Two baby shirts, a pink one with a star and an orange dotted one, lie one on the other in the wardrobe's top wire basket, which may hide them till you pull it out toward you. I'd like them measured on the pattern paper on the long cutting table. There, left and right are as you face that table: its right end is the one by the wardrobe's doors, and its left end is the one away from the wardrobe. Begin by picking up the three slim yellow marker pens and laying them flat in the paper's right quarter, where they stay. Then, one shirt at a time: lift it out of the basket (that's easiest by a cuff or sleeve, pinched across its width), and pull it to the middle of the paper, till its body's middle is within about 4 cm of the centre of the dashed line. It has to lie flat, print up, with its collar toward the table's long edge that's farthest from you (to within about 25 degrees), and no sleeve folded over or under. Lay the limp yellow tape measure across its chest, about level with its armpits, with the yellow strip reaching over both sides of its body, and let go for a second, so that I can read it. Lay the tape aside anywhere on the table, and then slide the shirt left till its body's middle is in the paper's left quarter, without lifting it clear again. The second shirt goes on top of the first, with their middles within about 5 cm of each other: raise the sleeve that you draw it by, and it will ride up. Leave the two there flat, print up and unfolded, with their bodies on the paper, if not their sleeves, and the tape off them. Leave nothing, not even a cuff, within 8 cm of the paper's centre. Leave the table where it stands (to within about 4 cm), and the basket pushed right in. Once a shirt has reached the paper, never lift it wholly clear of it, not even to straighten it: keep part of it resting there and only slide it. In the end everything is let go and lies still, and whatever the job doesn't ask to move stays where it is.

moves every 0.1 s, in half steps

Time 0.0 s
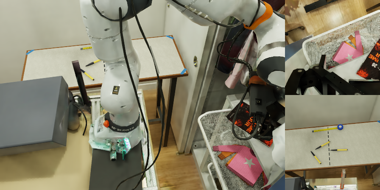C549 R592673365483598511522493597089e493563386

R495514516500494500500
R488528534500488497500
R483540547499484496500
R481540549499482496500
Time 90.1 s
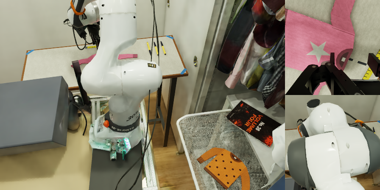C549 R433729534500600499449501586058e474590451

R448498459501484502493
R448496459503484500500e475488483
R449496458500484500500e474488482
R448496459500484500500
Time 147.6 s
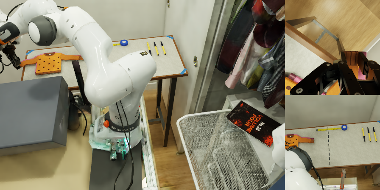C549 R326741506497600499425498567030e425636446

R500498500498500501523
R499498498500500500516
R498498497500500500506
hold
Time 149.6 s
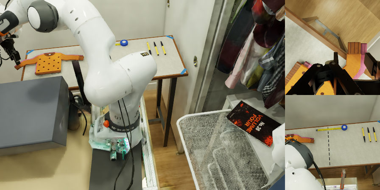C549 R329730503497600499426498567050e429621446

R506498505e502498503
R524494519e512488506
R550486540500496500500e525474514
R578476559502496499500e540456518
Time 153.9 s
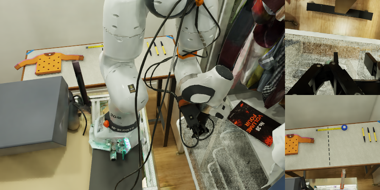C549 R553735392481598494474501597050e514568395

R454552323498520511500e569528452
R448538369499514508500e551524458
R457524418500508507500e532518469
R472514451501506504500e519510481
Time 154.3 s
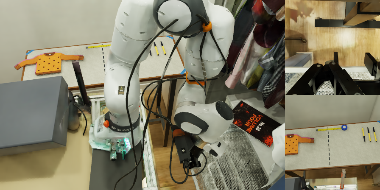C549 R543743366474597496484500599050e524573387

R491506482e508504494
hold
R502500503
hold
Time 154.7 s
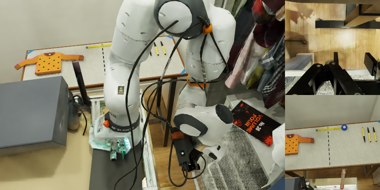C549 R543743365474597496485500599050e526574386

hold
R500524500
R501546502
R507564500
R513562501
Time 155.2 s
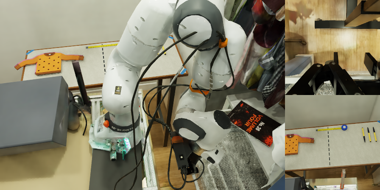C549 R543752366474596496485500599050e535580384

R525536504501500494500
R534514505502500489500
R543498508503498488500
R549498509503500488500
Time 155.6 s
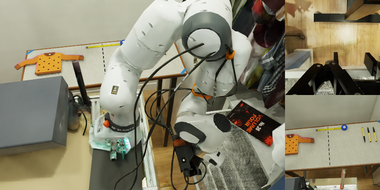C549 R548756366479598498485499599050e540585381

R576498511501500482500
R592498514502500479500
R591498512502500479500
R588498512503502480500
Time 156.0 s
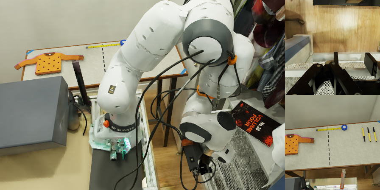C549 R562756369490600499484499599050e541586378

R590498511502502479500
R590496511502500479500
R592496510502500479500
R590496508502502479500
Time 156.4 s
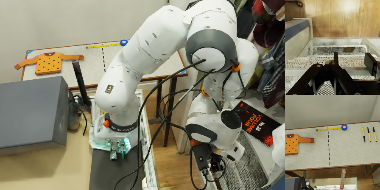C549 R576756371502600501484500599050e543589375

R593494508503502478500
R592494507503500478500
R592492507502500479500
R591492505502502479500
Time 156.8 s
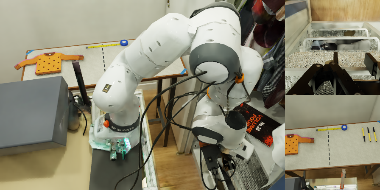C549 R591757374514599503484499599050e545593371

R564492503501502484500
R556492501502500486500
R554492500501500487500
R563490501501502484500
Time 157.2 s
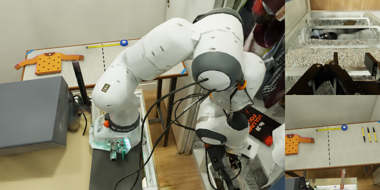C549 R599757375521598505484499599050e547596369

R554490500501502487500
R542490496500502490500
R539490496500502490500
R542490496500502490500
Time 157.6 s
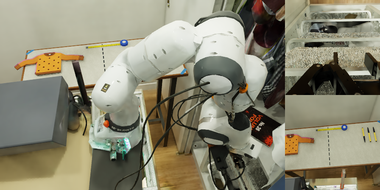C549 R603757376525597505484499599050e548597368

R539490496500500490500
R538490494498500491500
R536490496498502491500
R536490496498502491500
